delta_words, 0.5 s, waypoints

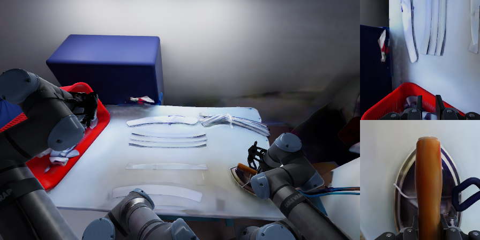R 395 838 325, 0 100 0, 49 0 87, 28. L -339 515 430, 1 88 47, -2 47 -88, 20. Camera 953, 1 78 62, 100 -1 0

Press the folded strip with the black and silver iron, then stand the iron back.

R right 2 down 7 near 3 tipaway 0 close 28 L right 0 close 1
